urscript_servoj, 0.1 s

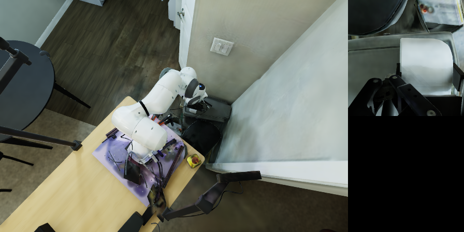R joints 8 92 -6 -83 21 167 -34, 484 -26 -389, -12 -5 -99, -38 93 0, 66. Camera -20 -206 1028, 22 18 -96, 64 -77 0
servoj([0.1388, 1.6038, -0.1093, -1.4510, 0.3715, 2.9234, -0.6019])
rq_move(62)

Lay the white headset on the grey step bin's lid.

servoj([0.1345, 1.6241, -0.1080, -1.4158, 0.3700, 2.9086, -0.5962])
rq_move(180)
